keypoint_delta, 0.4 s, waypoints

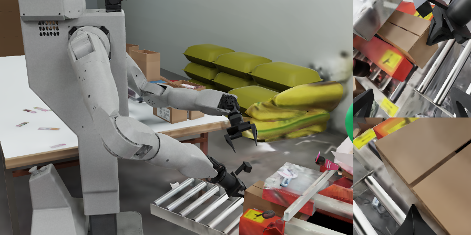R 270 843 1427, 74 66 13, 16 2 -99, 0. L 281 706 1587, 20 60 -78, -94 34 2, 89. Camera 839, 0 34 94, 100 0 0

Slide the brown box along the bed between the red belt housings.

R519499483503498497503498497 L500500500496501500505498500
